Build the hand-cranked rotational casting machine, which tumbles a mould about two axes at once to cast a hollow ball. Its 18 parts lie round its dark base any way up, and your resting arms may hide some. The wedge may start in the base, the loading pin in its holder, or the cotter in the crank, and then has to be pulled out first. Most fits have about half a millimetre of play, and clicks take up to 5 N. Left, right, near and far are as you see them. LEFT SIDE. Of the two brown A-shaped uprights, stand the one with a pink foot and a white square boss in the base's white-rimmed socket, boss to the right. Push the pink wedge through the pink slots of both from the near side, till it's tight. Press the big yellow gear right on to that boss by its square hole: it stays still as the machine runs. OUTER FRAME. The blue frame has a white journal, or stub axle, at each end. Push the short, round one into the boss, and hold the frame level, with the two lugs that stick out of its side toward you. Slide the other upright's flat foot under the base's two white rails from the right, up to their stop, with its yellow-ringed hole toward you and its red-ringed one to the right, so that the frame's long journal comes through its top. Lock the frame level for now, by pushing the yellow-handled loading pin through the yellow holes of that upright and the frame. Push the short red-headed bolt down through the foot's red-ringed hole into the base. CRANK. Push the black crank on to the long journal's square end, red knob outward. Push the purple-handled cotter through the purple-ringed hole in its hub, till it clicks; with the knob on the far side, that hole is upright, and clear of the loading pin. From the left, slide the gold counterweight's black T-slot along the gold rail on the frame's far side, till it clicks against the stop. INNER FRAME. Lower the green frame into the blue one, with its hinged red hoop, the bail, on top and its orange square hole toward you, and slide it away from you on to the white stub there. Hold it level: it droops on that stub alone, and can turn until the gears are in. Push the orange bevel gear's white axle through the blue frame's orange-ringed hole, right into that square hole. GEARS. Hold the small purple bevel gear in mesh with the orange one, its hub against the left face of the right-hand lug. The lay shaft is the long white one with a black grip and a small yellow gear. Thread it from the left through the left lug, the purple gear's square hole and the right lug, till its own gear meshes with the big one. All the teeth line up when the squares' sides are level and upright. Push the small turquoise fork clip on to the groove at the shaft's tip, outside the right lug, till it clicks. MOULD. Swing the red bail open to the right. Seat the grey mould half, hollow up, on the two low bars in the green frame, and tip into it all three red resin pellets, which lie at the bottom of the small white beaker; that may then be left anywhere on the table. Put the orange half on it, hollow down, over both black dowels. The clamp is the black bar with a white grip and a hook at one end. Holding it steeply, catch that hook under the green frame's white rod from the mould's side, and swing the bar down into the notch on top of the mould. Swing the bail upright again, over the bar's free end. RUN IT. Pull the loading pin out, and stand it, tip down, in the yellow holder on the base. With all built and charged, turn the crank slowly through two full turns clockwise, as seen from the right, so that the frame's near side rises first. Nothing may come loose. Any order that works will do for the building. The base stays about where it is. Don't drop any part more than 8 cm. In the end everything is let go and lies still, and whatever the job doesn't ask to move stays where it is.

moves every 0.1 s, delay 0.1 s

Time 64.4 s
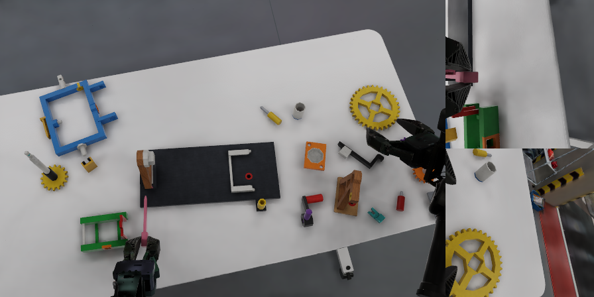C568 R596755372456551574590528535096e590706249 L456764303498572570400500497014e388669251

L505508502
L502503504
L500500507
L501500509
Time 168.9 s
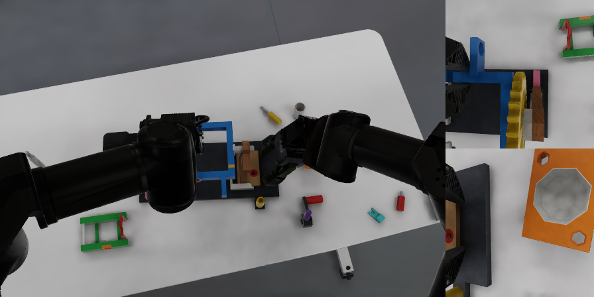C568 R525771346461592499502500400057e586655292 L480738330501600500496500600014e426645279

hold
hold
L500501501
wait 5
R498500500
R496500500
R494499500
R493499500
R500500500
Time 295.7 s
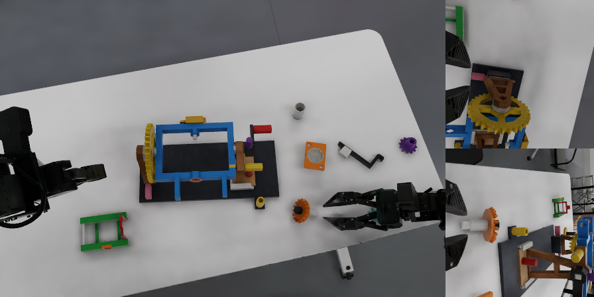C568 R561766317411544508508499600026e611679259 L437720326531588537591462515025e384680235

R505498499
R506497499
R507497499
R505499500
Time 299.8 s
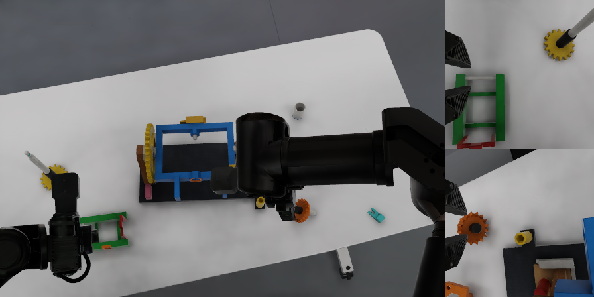C568 R540751317527596498507500600026e574644297 L420756302481595524598517512025e378673229

R503502502
Le499494503
Le499495503
hold
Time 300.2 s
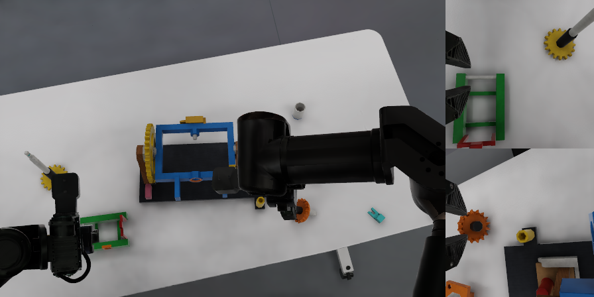C568 R541752318528596499507499600026e573643297 L420756302481595524598517512025e378672230

hold
hold
R503507501 L499507502
R506515501500501501500 L498514504
R509519498 L497519504
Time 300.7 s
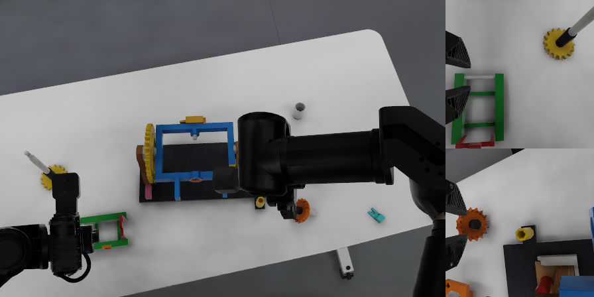C568 R541754318527596499507499600026e573643297 L420757302481595524598517512025e378672230

R510518498e497498501 L497518503
R506512499e493492502 L498512501
R507507502 L498510502
R504508502 L498511502
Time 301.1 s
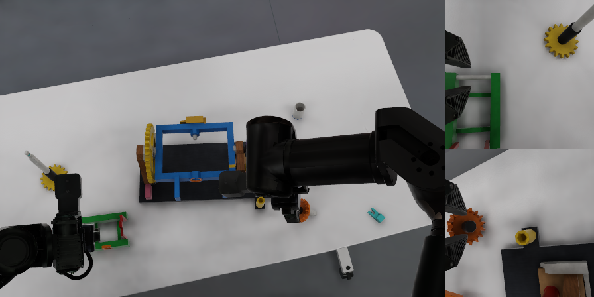C568 R544760318527596499508499600026e573643297 L419763304481595524598517512025e379674231

R502508499 L498509501
R502507498 L498508500
R502507499e493496502 L498508501
R503508500e493495502 L498508501
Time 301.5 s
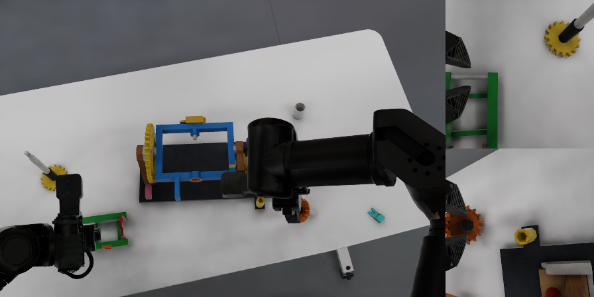C568 R545763318527596499508499600026e573644297 L419766304481595524598517512025e380675232

R504504502 L499507501
R503504501 L499506501
R501505500 L499506501
R501504499 L499504500
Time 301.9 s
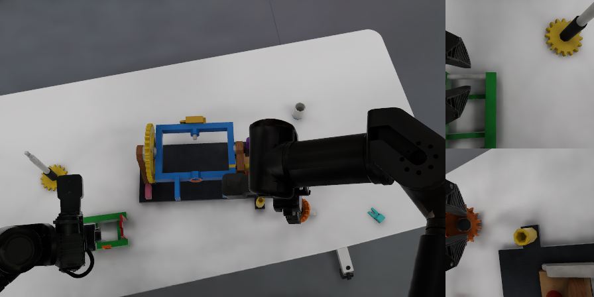C568 R546765318527596499508499600026e571643298 L418768305481595524598517512025e380676232

L499502499
R501500500499500500482 L499501500500500501475
R501500500499500500482 L499501500500500501475
R500500500500500500486 L500501500500500500483
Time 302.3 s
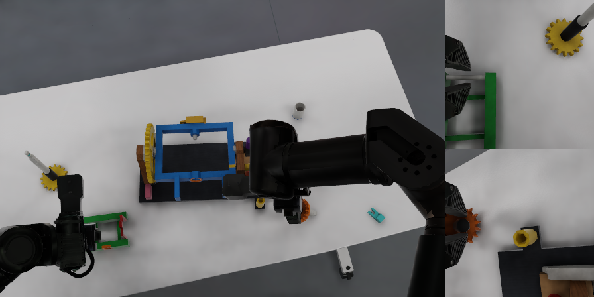C568 R546765318527596498508500600020e571644298 L418769305480595524598517512012e381676232

R500500500500500500491 L500501500500500500494
R500500500500500500491 L500501500500500500494
R500500499500500500491 L499501500500500500494
hold
hold
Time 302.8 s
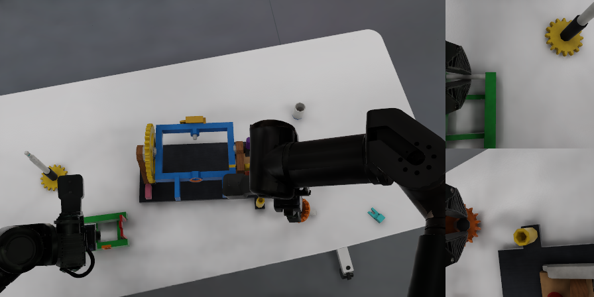C568 R546765318527596499508499600018e571644298 L418769305480595524598517512007e381676232

hold
hold
L500501500500500500514
L500501500500500500506
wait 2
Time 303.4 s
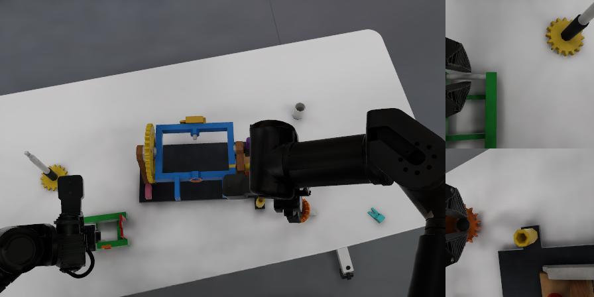C568 R546765318527596499508499600018e571644298 L418769305481595524598517511013e381676232

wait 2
L499501500500500503500
L499502501500500505500
L501502500
hold
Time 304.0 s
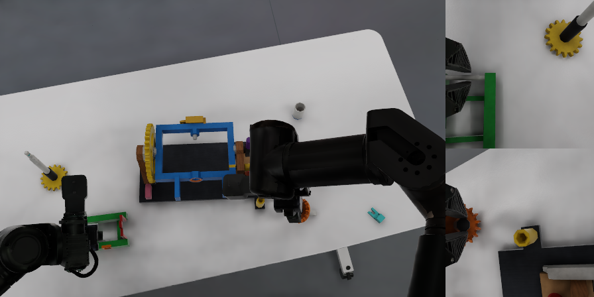C568 R546765318527596499508499600018e571644298 L418770305477594524597521512013e382677233

L499500500500500500487
L499500500500500500487
L499500500500500500493
L500500500500500500494
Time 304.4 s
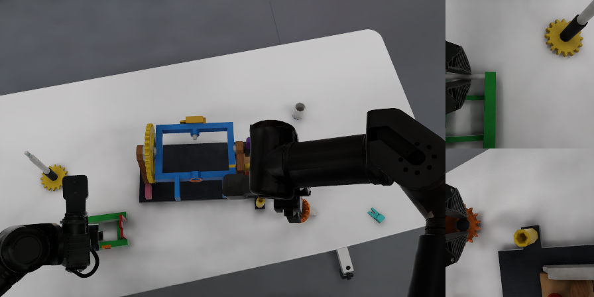C568 R546765318527596499508499600018e571643298 L418770305477594524597521512007e382677234

L500500500500500500494
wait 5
R500486500 L500485500
R500472500 L500471500
R494472503503498504490 L503462504
R490481501506495507490 L505461506
R490486497507494508490 L507461506
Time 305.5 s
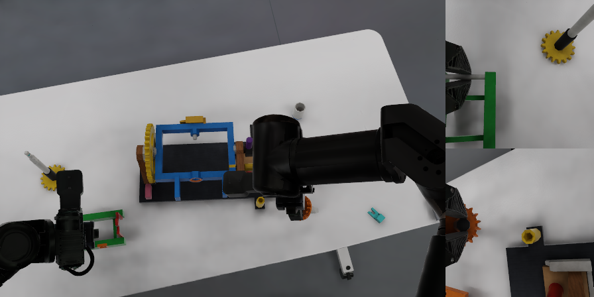C568 R545757318524597501506497600018e575638297 L418759305476594523597521512007e380674233

R493491497505496506490 L505473505500501500494
R493492498505496505490e512489494 L505473505
R490493497506494507490e514489493 L506467504e497481508
R490492497507493507490 L507461507e497477510
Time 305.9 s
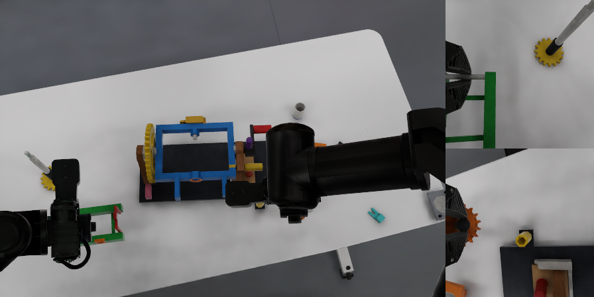C568 R542754316515598511499489599018e582635294 L420748305477595522597522511007e379670235

R495494498505496505490 L503473506
R494495497505496505490 L504474505500502500494
R493494499507494506490 L506469503
R491494495507493507490 L507461507e499474510
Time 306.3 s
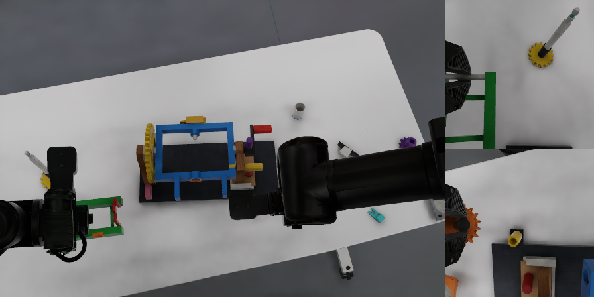C568 R539752315505598520493480598018e589634291 L421736307477595521597522510007e378663238

R494495497504496505490 L505473506e498474508
R495496497504496505490 L506473507
R493494499508495506490 L509470505499501501494
R492495495508494506490 L512463509
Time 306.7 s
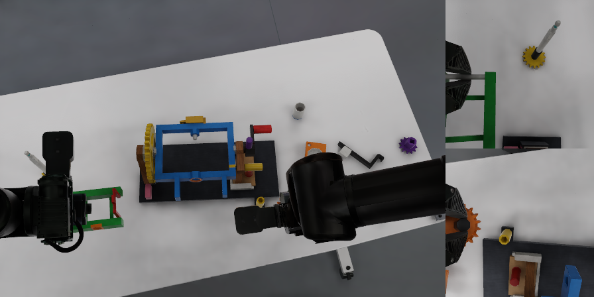C568 R536749315495596528488471595018e595634287 L424724309477595521597521509007e378654241

R494497496504496504490 L506474508
R495496496505496505490 L509478510501501500494
R493494498508494506490 L516476511
R493496494508494506490 L521470516500502500494e516469520
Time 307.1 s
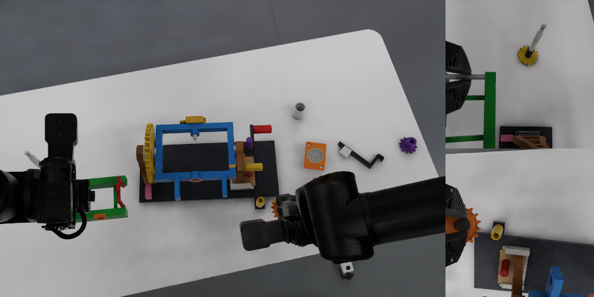C568 R533747314486592537484461591018e601635283 L428714312478595521597521508007e381645246

R495497496505496504490 L513479512e512473513
R496497496504496504490 L515486513
R493495498507495506490 L523489516
R494496495508495506490 L530487519499501501493
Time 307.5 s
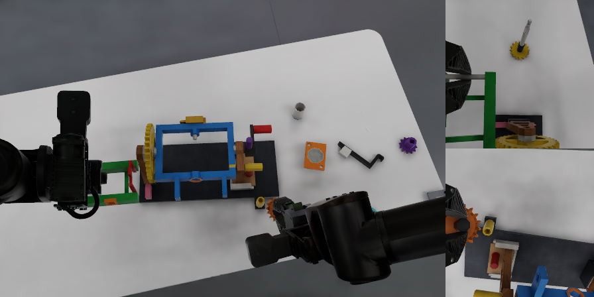C568 R530746313476586544481451585018e606636279 L435706317478595521597521506007e386636253

R496498495505497504490 L519490513e520478515
R496498495505496504490 L520495514e521476513
R493495497508495505490 L522497519500501501494
R495497494508495505490 L530499520
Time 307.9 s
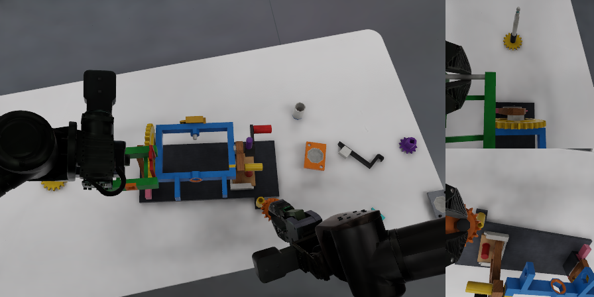C568 R528744312467579551479441578018e610638275 L445703324477595521597522505007e396629261

R496499495505496503490 L521500513
R497499495505497503490 L522503513e524487512
R493495498509496505490 L527505517e532487514
R494497494508495505490 L528504520500501501494
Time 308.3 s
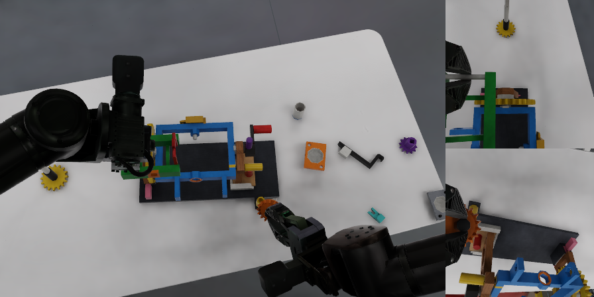C568 R525742311459571557479431570018e613640272 L455705331478595520598521504007e406627268

R497501493504497503490 L518503514
R497499495505497503490 L517512511
R493496496509495505490 L522519514
R494498494509495505490 L526524514499501500494
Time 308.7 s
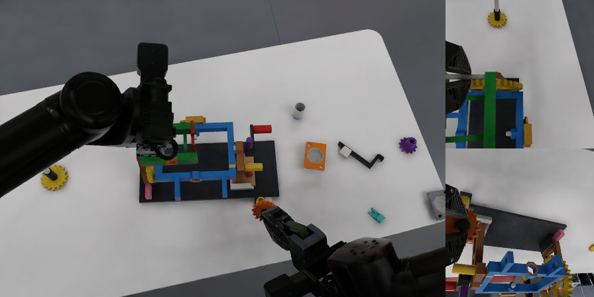C568 R523740310450561562480423560018e614641271 L463707338478595521598522503007e416627273

R498502495505497502490 L516515509
R496501495505497502490e503511496 L510520506
R493496496509496504490e503514496 L509529507
R495498495509497505490 L511537505
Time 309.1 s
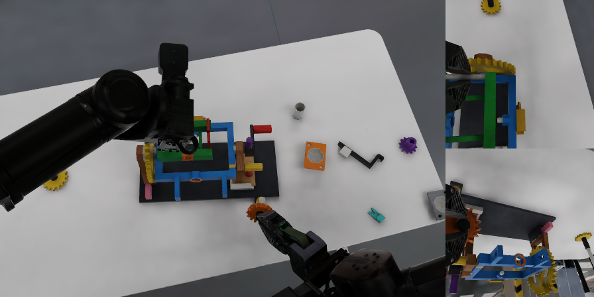C568 R520738308444551565482415550018e614645270 L470716342478595521598522502007e424632277

R497501495505498503490 L507524502
R494499494508496504490 L503518500e502519502
R488493494514494506490 L501519500e500521502
R487497490515494506490 L502516497
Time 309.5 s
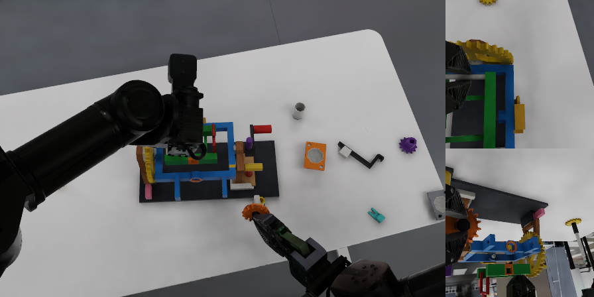C568 R517735307437536569487408536018e613650271 L472726343477595521597523502007e428639279

R486496490515495507490e492529504 L502505498
R492500492508497504490e497519499 L502499501
R494501493506498502490
R491494496508497503490
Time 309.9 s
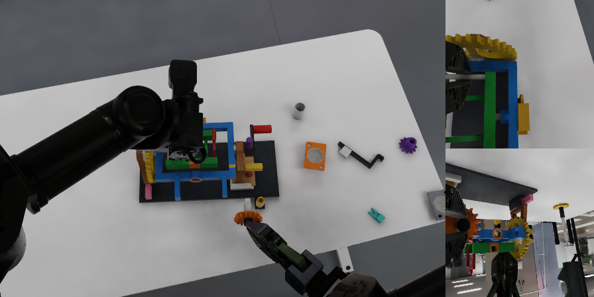C568 R513733304431519570493402519018e610659273 L472728343478595520597522502007e427642279

R490496495507497504490
R492497496506498503490
R494498496505499502490
R494497497504499502490
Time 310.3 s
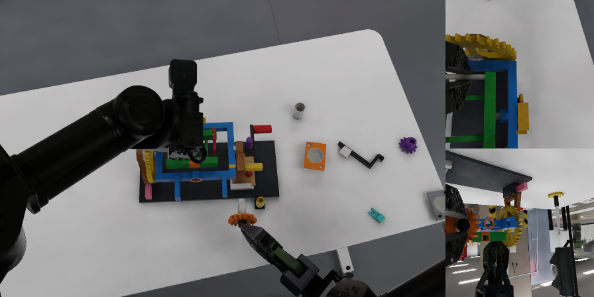C568 R510731302428508569497400509018e608663274 L472728343478595520598522502007e428642279

R494497497504499501490
R493497497504499501490
R494498497503499502490
R497499498
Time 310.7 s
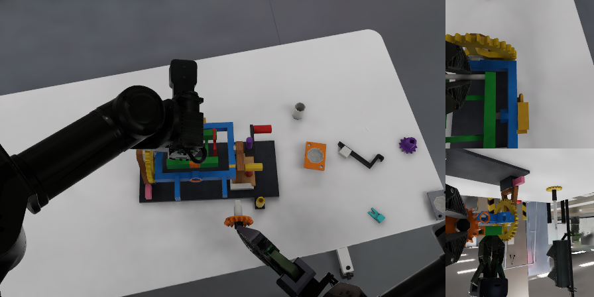C568 R508729301428503569499400504018e606666275 L472728343478595520598522502007e428642279

hold
hold
hold
L500502499
L500504499
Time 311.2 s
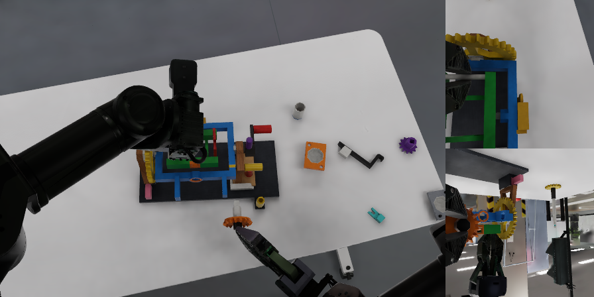C568 R508729301427502569500400503018e605667275 L472728343478595520598522502007e428642279

L500506498500501500493
L500507497
L499506496
L499505495
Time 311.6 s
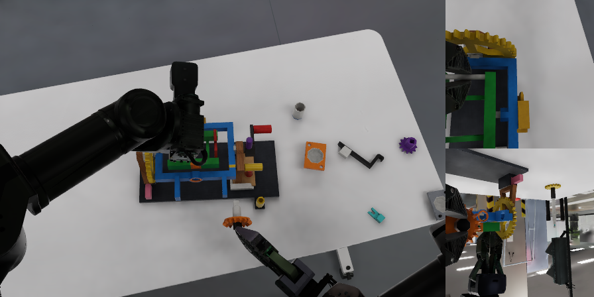C568 R508729301427502569500400503018e605667275 L473730343479595521598521502007e427643279

L499506496
L499508498
L499506498
L498505499
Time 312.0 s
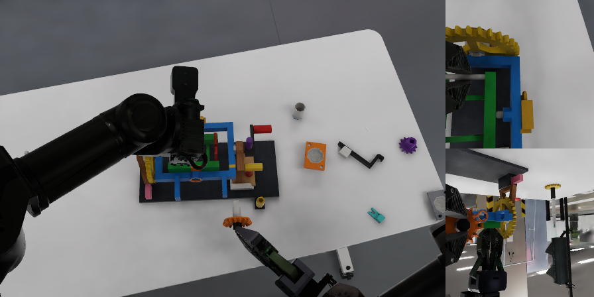C568 R508729301427502569500400503018e605667275 L473732342479595521598521502007e427643279

L499505499
L499506499
L499506499
L499504499
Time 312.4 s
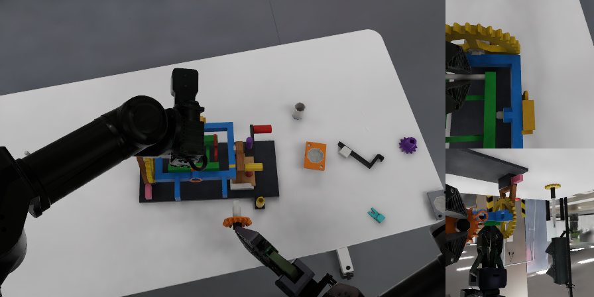C568 R508729301427502569500400503018e605667275 L473734342479595521598521502007e427644279

L499502499
hold
hold
L499503500
L499505499
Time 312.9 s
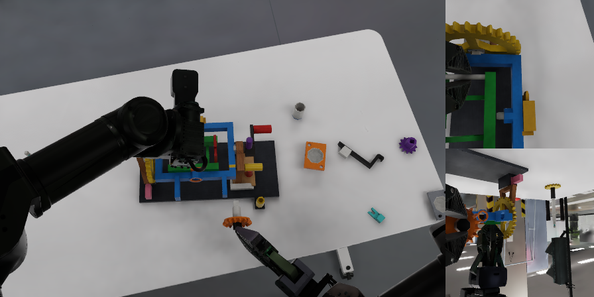C568 R508729301427502569500400503018e605667275 L472734342479595521598522502007e427645279

L499506499501500500494
L499506499
L500504499
L500502501
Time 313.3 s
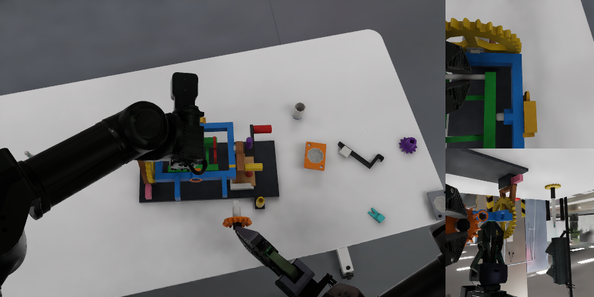C568 R508729301427502569500400503018e605667275 L472736342478595522598522502007e427645279

L500500503
L499500503
L499500502
L499501502
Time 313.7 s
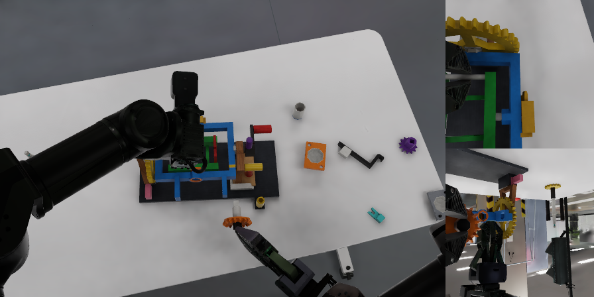C568 R508729301427502569500400503018e605667275 L472736343479595522598521502007e427646279

L500501504
L500501507
L499501505
Le498505500
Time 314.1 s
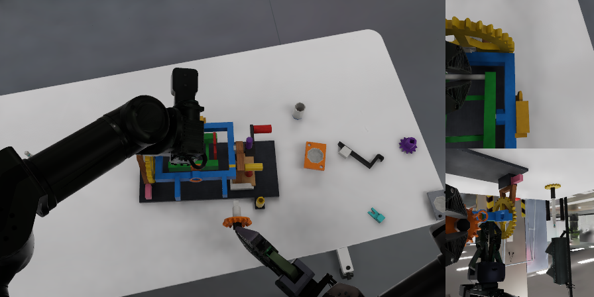C568 R508729301427502569500400503018e605667275 L472736344479595522598522502007e429646279

Le497505499
hold
hold
hold
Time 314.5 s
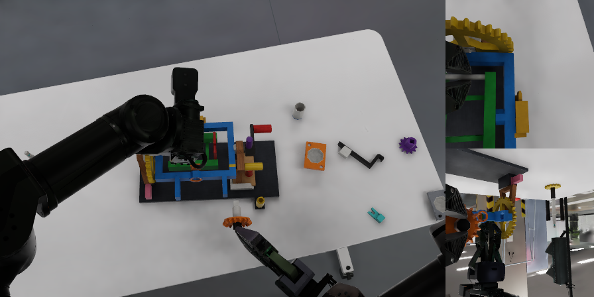C568 R508729301427502569500400503018e605667275 L472737345479595522598522502007e429647279

R494491502
R488481504
R476482508
R468489510
R471493507500499500490
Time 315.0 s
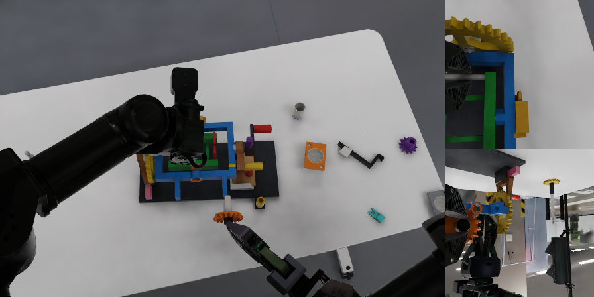C568 R501724303427502569500400503018e603667277 L472737345479595522598521502007e429647279

R473504506
R473514507
R477514506
R487515507e491514499
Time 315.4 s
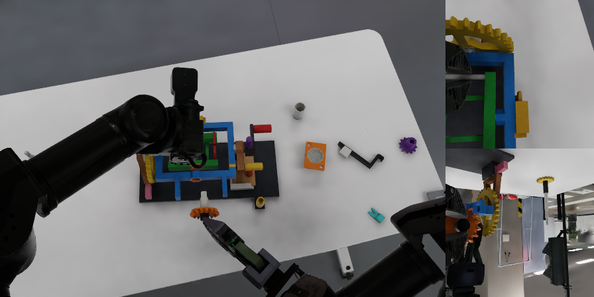C568 R490726305427502568500400503018e595673281 L472737345479595522598521502007e429647279

R494517508e496511497
R497518508
R496514507
R497511506
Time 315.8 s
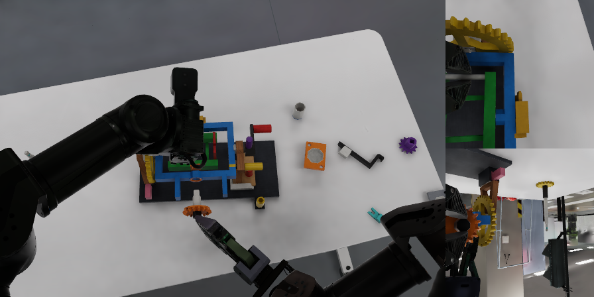C568 R487733308427502568500400503018e592677281 L472737345479595522598522502007e429647279

R499505503
R500502504
R500501506
R501500509
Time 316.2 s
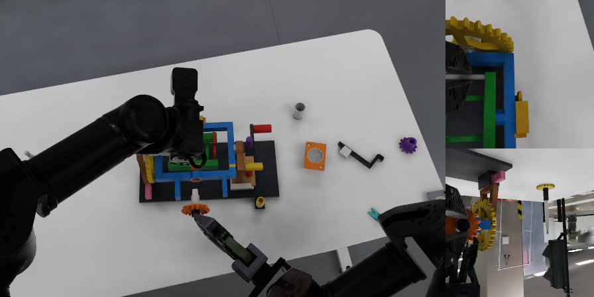C568 R486735309427502568500400503018e590678281 L472737345479595522598522502007e429647279

R501500510
R501500510
R501500507
R501499504
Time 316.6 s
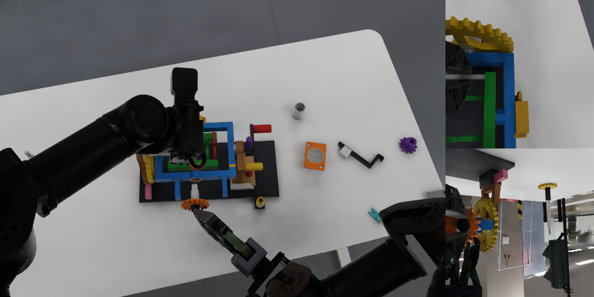C568 R486735312426502568500400503018e590677281 L472737345479595522598522502007e429647279

R501500502
R501500502
R501500502
R501500501
R501500501
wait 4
R501500502
R501500504499501499490
